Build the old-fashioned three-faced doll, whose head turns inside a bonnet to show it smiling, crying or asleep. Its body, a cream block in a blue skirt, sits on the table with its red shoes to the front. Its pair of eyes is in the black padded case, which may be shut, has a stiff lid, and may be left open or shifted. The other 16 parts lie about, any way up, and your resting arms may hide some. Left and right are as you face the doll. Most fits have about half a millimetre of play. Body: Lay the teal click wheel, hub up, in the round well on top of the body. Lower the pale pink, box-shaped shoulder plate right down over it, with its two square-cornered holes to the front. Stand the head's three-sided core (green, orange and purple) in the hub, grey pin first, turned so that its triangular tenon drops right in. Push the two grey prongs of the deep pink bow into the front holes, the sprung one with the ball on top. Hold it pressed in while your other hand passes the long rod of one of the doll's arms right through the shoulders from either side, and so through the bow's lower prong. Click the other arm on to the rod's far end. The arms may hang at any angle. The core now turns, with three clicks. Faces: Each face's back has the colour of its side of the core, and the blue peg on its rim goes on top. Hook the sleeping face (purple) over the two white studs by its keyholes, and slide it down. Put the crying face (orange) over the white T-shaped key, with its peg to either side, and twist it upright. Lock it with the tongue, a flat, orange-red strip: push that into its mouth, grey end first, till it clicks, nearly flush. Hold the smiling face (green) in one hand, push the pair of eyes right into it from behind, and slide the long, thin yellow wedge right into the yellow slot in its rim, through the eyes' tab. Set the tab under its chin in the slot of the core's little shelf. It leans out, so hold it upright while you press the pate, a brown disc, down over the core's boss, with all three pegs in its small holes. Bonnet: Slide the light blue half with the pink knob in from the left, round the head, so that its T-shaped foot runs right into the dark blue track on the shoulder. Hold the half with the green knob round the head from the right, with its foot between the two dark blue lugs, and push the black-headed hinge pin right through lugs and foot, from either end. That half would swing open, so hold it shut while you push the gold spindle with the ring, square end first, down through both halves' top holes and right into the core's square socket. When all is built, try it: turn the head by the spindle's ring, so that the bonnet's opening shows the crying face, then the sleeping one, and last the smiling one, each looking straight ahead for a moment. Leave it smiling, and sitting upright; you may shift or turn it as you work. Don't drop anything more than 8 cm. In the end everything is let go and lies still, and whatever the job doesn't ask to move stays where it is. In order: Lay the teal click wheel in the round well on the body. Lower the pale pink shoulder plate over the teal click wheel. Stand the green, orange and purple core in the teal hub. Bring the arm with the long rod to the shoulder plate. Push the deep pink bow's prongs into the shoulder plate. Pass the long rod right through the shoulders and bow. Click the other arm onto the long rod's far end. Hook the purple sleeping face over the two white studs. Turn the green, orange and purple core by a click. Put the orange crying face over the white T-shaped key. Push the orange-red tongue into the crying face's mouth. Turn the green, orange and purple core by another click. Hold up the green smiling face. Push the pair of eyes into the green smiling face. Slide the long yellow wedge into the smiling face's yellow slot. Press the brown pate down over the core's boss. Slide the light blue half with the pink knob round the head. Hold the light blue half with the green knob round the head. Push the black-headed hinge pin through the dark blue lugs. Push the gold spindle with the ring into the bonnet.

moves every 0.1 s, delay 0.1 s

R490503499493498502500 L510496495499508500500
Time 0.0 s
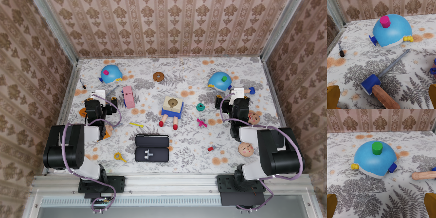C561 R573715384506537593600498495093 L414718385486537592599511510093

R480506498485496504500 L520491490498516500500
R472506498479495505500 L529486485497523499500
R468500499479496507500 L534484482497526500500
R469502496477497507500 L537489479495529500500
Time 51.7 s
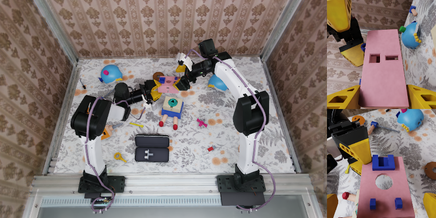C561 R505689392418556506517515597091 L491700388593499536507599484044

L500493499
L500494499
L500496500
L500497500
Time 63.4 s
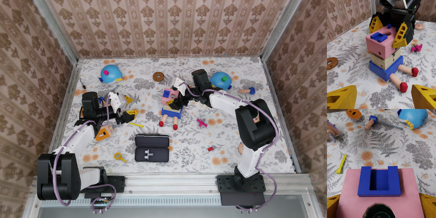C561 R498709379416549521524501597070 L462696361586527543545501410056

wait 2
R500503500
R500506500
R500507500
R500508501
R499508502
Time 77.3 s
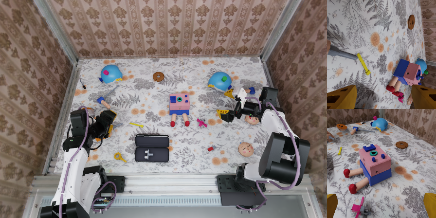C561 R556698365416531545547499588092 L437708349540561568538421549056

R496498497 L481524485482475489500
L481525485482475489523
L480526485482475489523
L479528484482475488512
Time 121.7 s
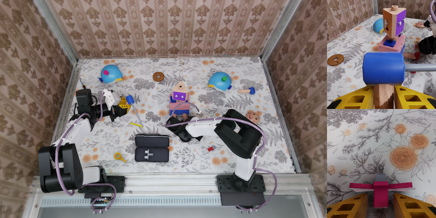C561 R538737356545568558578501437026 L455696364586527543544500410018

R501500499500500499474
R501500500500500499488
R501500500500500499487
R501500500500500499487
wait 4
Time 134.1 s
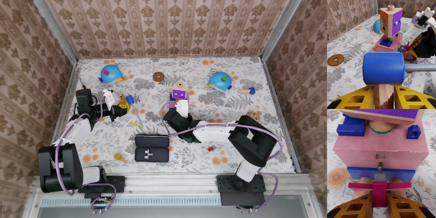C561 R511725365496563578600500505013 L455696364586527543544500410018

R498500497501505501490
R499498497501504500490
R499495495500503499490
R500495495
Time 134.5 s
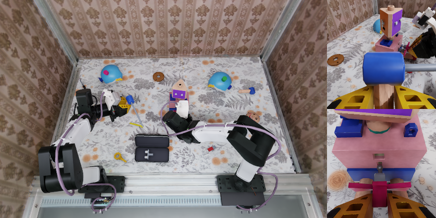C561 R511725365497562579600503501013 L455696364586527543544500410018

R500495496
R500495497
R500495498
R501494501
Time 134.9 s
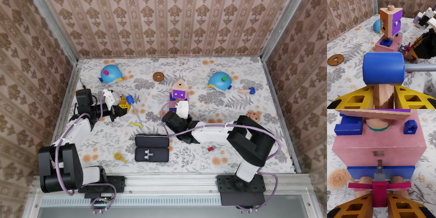C561 R511725365498562578600503501013 L455696364586527543544500410018

R502494503501502498490
R502495504
R501495504
R501494503
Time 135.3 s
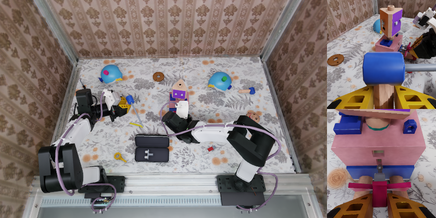C561 R511725365498563578600502501013 L455696364586527543544500410018

R501494503
R501494503
R501494503
R501495503
R501497502
hold
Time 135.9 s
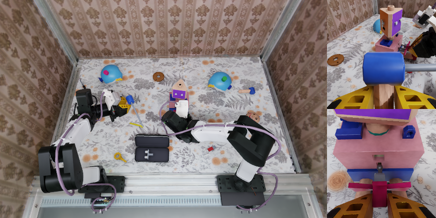C561 R511724365499562579600502500013 L455696364586527543544500410018

hold
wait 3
R498500500
R497500500500499500490
R498500501
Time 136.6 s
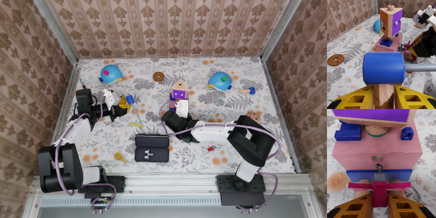C561 R511724365500561579600501499013 L455696364586527543544500410018

R499501502
R498502502
R497503501
R497501501
R498499501
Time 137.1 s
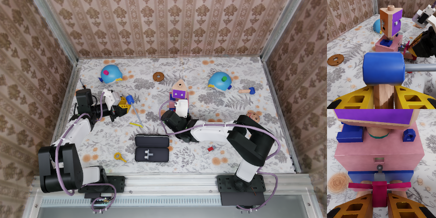C561 R511724366500561579600501499013 L455696364586527543544500410018

R500499501
R501500501
R500502501
R499503501
R499502502
R499501502
R499501503
R499501504
R499501504
R499501504
R498501503
R498501503
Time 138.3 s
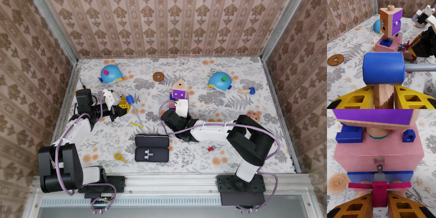C561 R511724366500561579600501499013 L455696364586527543544500410018

R498501503
R498500502
R498500502
R498500501
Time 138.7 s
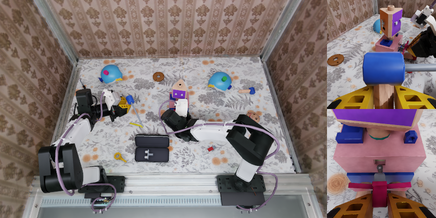C561 R511724367500562579600500500013 L455696364586527543544500410018

hold
hold
hold
hold
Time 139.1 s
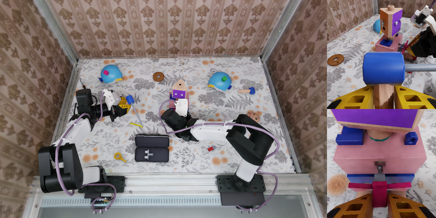C561 R511724367500561579600501500014 L455696364586527543544500410018

hold
R499500499
R500499499499500500490
R500498500500501501490
R500497501
R500496503501501502490
R500494504
R500494503
R500495503
R500495505
R500495507
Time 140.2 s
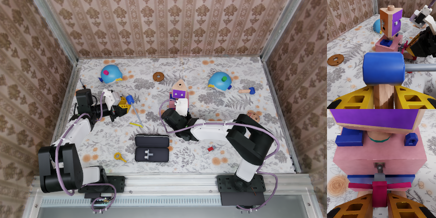C561 R511724367499562579600501500014 L455696364586527543544500410018

R500495509
R500495510
R499495511
R500496511
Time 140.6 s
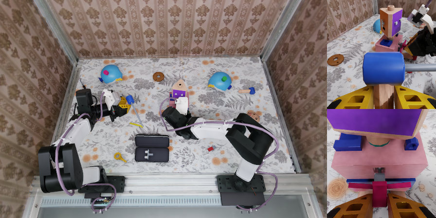C561 R511724369499562578600502500014 L455696364586527543544500410018

R499496511
R500496510
R499496508
R500495506
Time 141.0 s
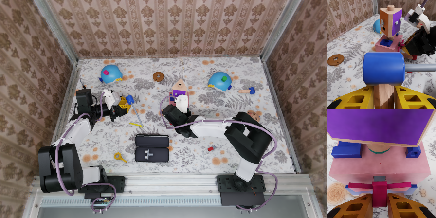C561 R511724371499562578600502500014 L455696364586527543544500410018

R500496505
R500496504
R500496504
R500496504
R500496504
R500496504
R500496503
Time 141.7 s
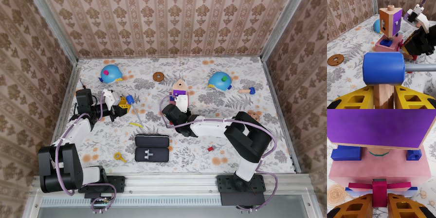C561 R511724372499562578600502500014 L455696364586527543544500410018

R499496503
R499496502
R500496502
R500496502
R500497501
R500497502
R500497501
R500497501
R500497501
R500497501
R500497501
R500497501
R500497501
R500497501
R500499500500501500490
R500500499499500499490
R500500501
R500500502
R500499502
R500499502
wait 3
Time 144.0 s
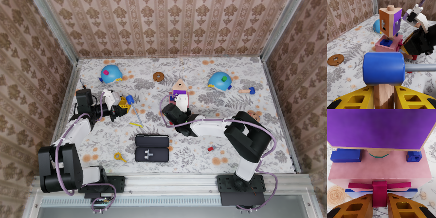C561 R511724372499562578600502500014 L455696364586527543544500410018

hold
hold
hold
hold
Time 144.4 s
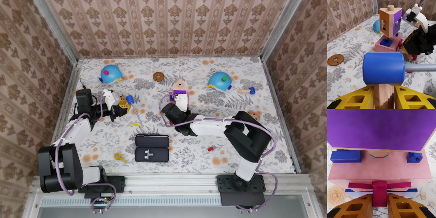C561 R511724372500563578600501500014 L455696364586527543544500410018

hold
L501506503493496502490
L502512505486493504490
L502517507481488506490
L502519509477486507490
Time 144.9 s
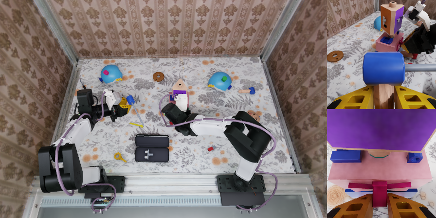C561 R511724372500563578600501500014 L456698364585530543547496412018

L500522510476483508490
L498523511476482509490
L498526511476480510490
L497528512476479511490
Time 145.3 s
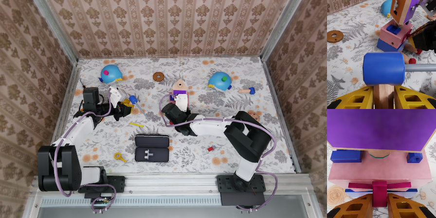C561 R511724372500563578600501500014 L457702366577545546558483420018

L496529512477478511490
L495528512478477512490
L494528512480476513490
L494527513482475513490
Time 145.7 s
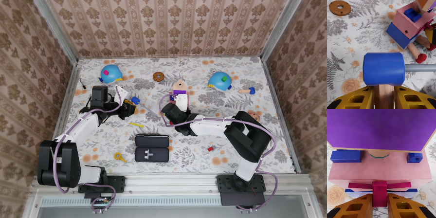C561 R511724372500563578600501500014 L459710368564561547572474436018

L493527513484474514490
L493527514486473515490
L492526514488472516490
L491526515490472517490
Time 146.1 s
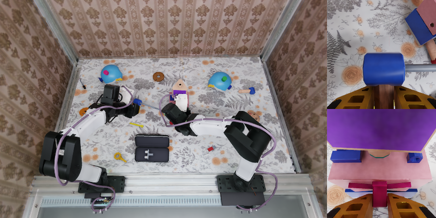C561 R511724372500563578600501500014 L460717370546576547586475455018

L490526515493471517490
L490525515496471518490
L489523515499472517490
L489519515501474516490
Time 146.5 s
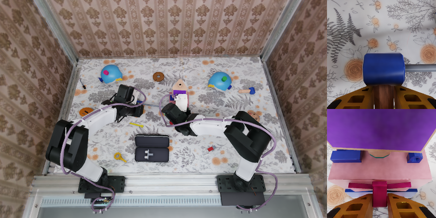C561 R511724372500563578600501500014 L461724372527584547595483474018

L488514514503477515490
L489507512504482511490
L493502510504488508490
L496500508503491506490
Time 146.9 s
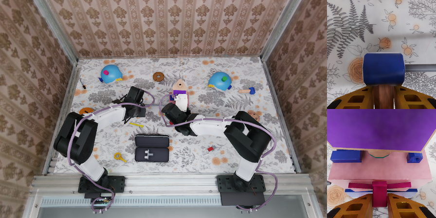C561 R511724372500563578600501500014 L460730374508587549600495493018

L501500507502494505490
L503501505502496505490
L503502504501496505490
L501502503501496505490
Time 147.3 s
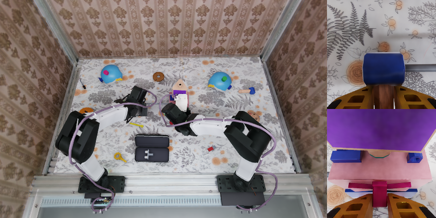C561 R511724372500563578600501500014 L462730375506586551600495496018

L498502504501496505490
L496502504501496505490
L495502504501497505490
L495502504501497505490
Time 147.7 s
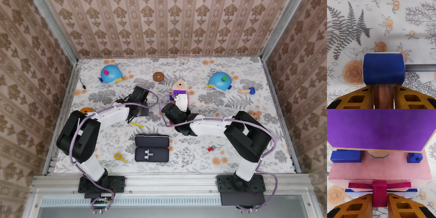C561 R511724372500563578600501500014 L463730375505586551600495497018

L495502503500497505490
L496502503500498504490
L497501501500498503490
L497501500
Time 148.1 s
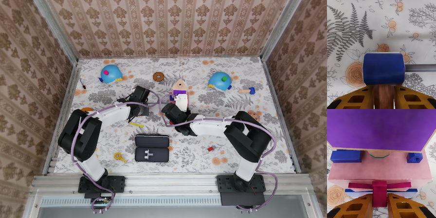C561 R511724372500563578600501500014 L462730376502586551600498499018

hold
hold
hold
hold
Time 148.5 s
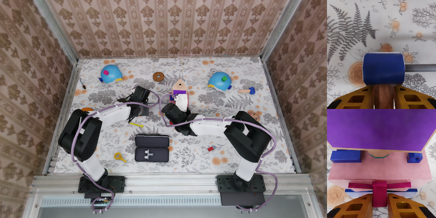C561 R511724372500563578600501500014 L461730376500586551600500500018

L503500500501500500490
L505501500502501500490
L505501500
L503500501
L501500502
L501500502
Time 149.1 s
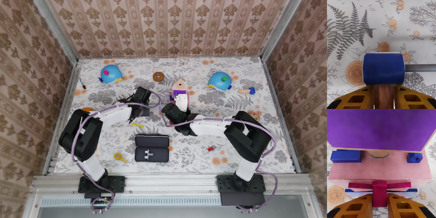C561 R511724372500563578600501500014 L462730375500586551600501499018

L501500502
L501500502
L501500502
L501500502
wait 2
L499502499
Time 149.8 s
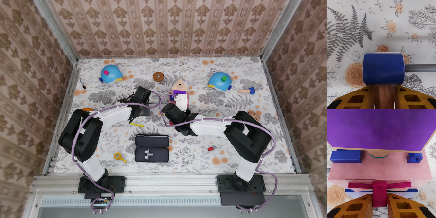C561 R511724372500563578600501500014 L463730376501585553600500499018

L499503498
L499503498
L499502498
L499502498
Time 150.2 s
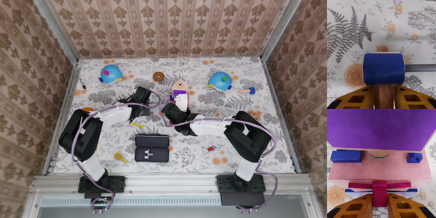C561 R511724372500563578600501500014 L463730376501585553600500499018

L499501499
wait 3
L500501499
L500501499499499500490
L501501499
L502501499
L502501500
L502501501
L502499501
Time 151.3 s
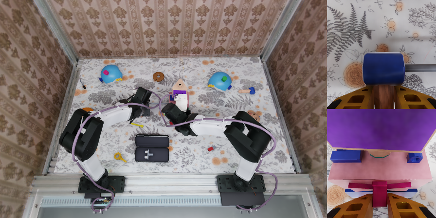C561 R511724372500563578600501500013 L463731376500585552600500499018

L502497501
L503498500
L503498498
L503499499
L503501500
L504500500
L504499500
L506499500
L507499500
L509499500
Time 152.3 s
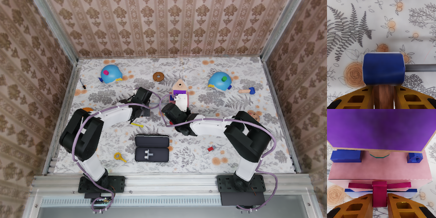C561 R511724372500563578600500500013 L463731376500585553600501500018

L510499501
L510499501
L509499501
L509498501
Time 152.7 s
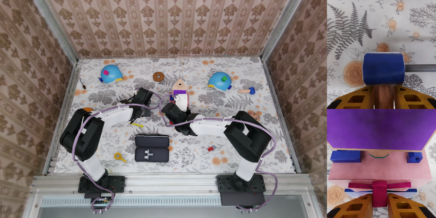C561 R511724373500563578600500500013 L463731375499585553600501501018

L509498501
L509498502
L509498502
L509498501500502498490
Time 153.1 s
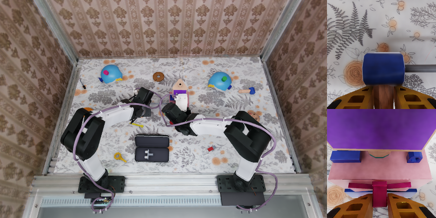C561 R511724373500563578600500500013 L463731376497585552600502502018

L508498501500502498490
L508498501500502497490
L508498501500503497490
L508498501500503497490
L508498501500502497490
L507498502501502498490
L507498502501502498490
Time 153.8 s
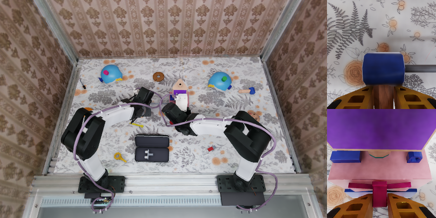C561 R511724373500563578600500500013 L463731376497586552600502502018

L507498502501502498490
L507498502501502498490
L507498502501502498490
L506497503501503497490
L505496504501503497490
L505496504501503497490
L505496504501503497490
L505496504501503497490
L505496504501503497490
L505496504501503497490
L504496504501502498490
L498497502
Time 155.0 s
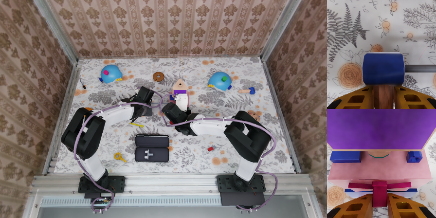C561 R511724373500563578600501499013 L465731376501586552600500499018

L497497501
L497497501
L497497501
L497497501
L497497501
L497497501
L497497501
L497497501
L498497500
L499497500
L499498500
L499498500
L499498500
L499498500
L499498500
L499498500
L499498500
L499498500
hold
L501497499499500501490
L502497498498499503490
L504498498498499503490
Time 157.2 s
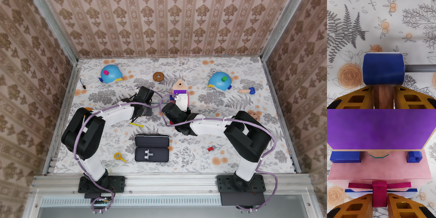C561 R511724373500563578600501499013 L465730376501586551600500499018

L505499499
L508501499
L510503499
L512504499
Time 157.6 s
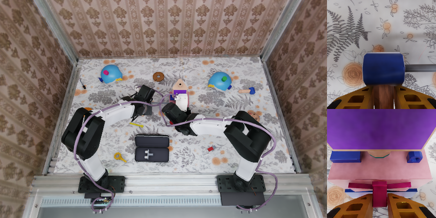C561 R511724373500563578600501499013 L465729376498586551600503499018

L514505499
L516506500
L519506500
L520507500499500497490
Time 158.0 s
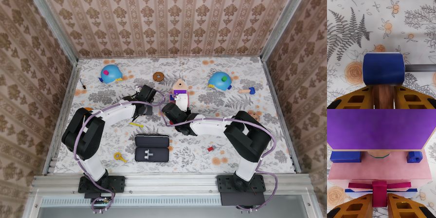C561 R511724373500563578600501499013 L465728376495586551600506500018

L522508501499500496490
L524509501499501496490
L525509502500501495490
L523508502500501495490
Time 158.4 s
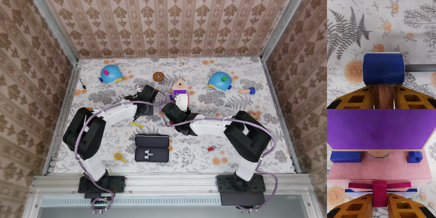C561 R511724373500563578600501499013 L466728375494586551600507500018

L520509502499501495490
L519508502499501496490
L519508502500501496490
L518508502500501496490
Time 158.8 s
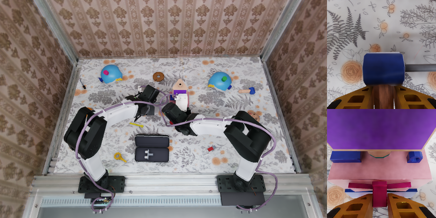C561 R511724373500563578600501500013 L467728375494586551600507500018

L517508502500500496490
L514508502500500496490
L510507502500500497490
L510506502500501497490
